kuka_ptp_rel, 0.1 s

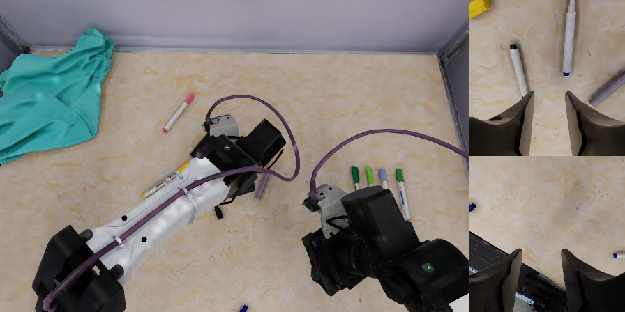R joints 24 71 52 -53 -13 -3, 193 -178 110, 17 35 -92, 51 -83 -22, 48. L joints -43 132 112 -61 -21 -58, 362 2 47, 35 14 -93, 28 -96 -5, 33. Camera 163 -17 747, 36 1 -93, 1 -100 -1

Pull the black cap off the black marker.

R: PTP_REL {A1 -1.31, A2 1.18, A3 1.28, A4 -1.55, A5 -1.10, A6 -2.86}
R: GRIP(48.3)
L: PTP_REL {A1 -0.37, A2 -1.73, A3 -3.11, A4 0.86, A5 -0.29, A6 -1.12}
L: GRIP(34.2)
